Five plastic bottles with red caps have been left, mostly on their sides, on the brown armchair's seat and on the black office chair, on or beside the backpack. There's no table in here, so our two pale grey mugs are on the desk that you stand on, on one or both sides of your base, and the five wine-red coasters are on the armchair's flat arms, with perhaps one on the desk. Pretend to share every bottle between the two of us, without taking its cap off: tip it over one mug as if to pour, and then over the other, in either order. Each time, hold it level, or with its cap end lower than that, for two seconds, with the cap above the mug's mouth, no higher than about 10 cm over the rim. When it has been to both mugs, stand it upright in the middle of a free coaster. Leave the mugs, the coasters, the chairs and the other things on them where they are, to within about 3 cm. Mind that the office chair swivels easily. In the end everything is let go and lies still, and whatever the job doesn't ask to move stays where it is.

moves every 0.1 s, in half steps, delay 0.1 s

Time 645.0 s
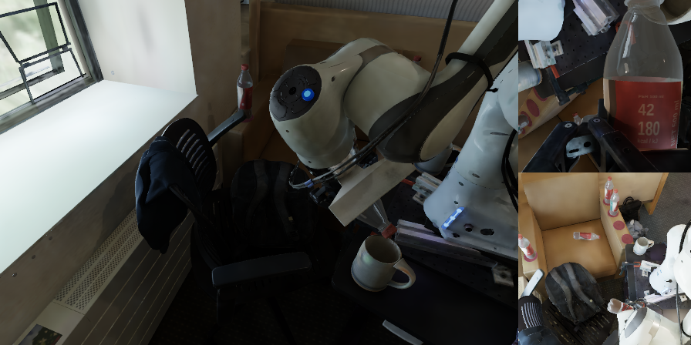C541 R552611360547581536426558467062e607476363

hold
hold
hold
hold
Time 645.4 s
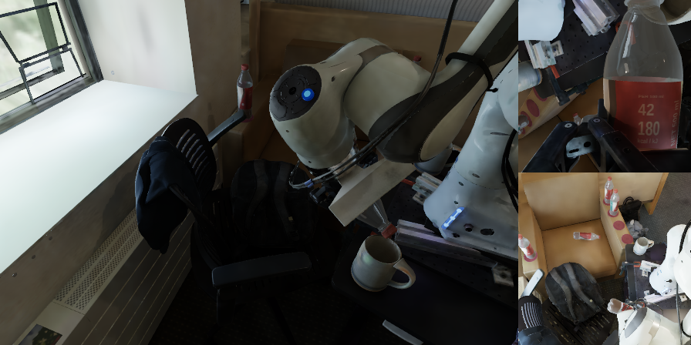C541 R552611360547581536426558467062e607476363

hold
hold
hold
hold
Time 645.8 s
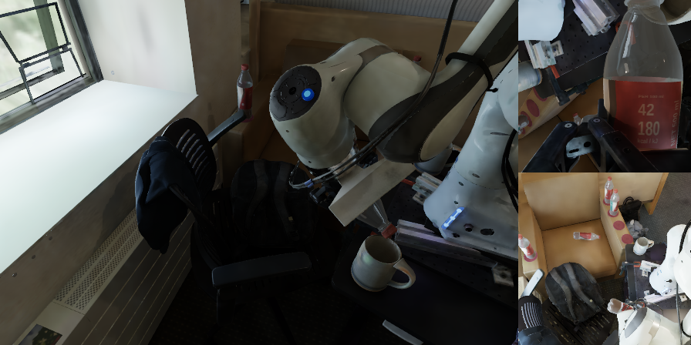C541 R552611360547581536426558467062e607476363

hold
hold
hold
hold
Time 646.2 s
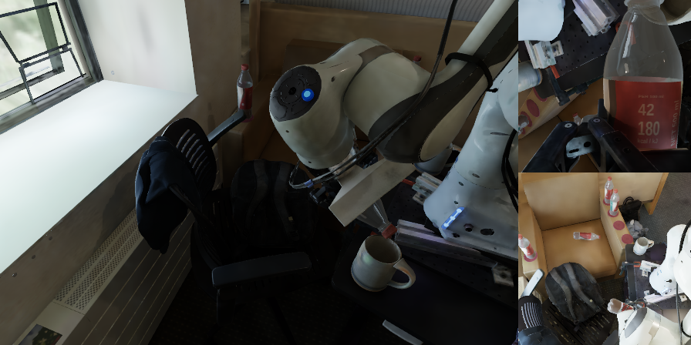C541 R553611360547581536426558467062e607476363

hold
hold
hold
hold
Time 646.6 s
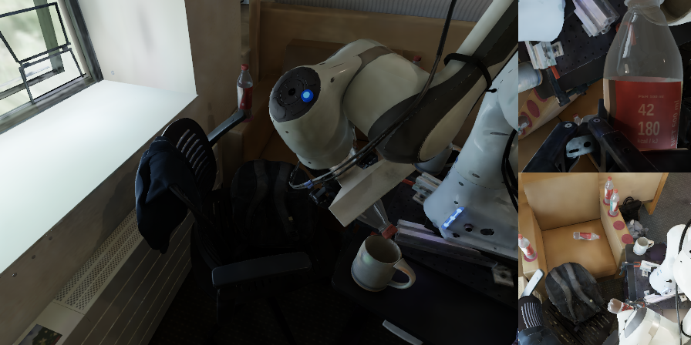C541 R553612360547581536426558467062e606476363

hold
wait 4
R495500522e500500502
R488502585502506502490e501498512
R486502677506514504490e503498526
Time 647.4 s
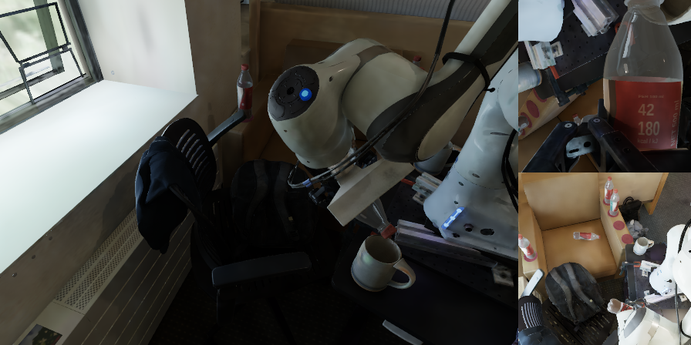C541 R552611361547581535425558468062e606476364

R504502780510522504490e508496542
R514504736506516502490e509496532
R564500776506520500490e522494535
R627494801508520498490e538492534
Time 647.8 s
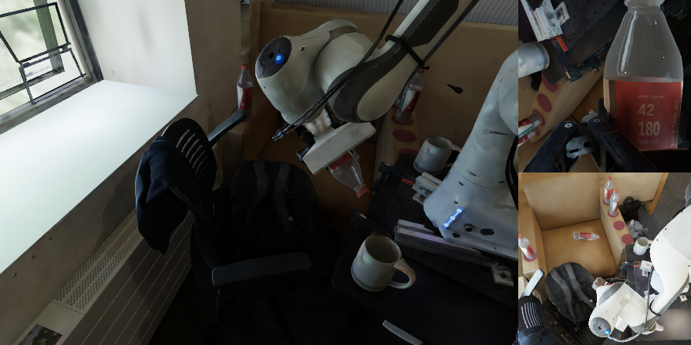C541 R551612394551580532421559480062e605476370

R614492733508512498490e537492520
R681490746504518496490e551492518
R633490650502508498490e542492500
R699488666502510496490e554492500
